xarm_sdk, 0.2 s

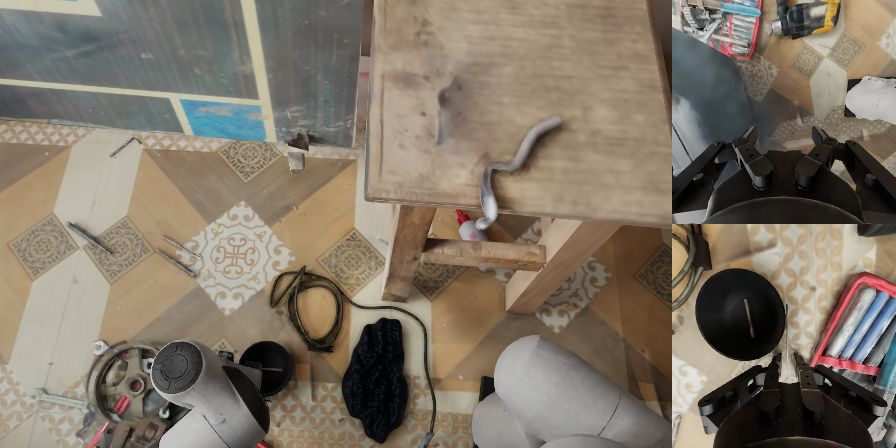R 526 -230 20, 0 0 -100, -5 100 0, 19. L 335 271 327, 4 2 -100, -100 5 -3, 85. Camera 301 -171 1057, 9 -39 -92, -98 -22 0
right.set_servo_cartesian([526.0, -229.7, 19.9, -179.8, -0.2, -176.9])
right.set_gripper_position(192)
left.set_servo_cartesian([334.9, 271.0, 326.6, -178.0, 1.3, -92.8])
left.set_gripper_position(849)

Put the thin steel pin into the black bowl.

right.set_servo_cartesian([526.0, -229.4, 19.9, -179.8, -0.1, -177.4])
right.set_gripper_position(1)
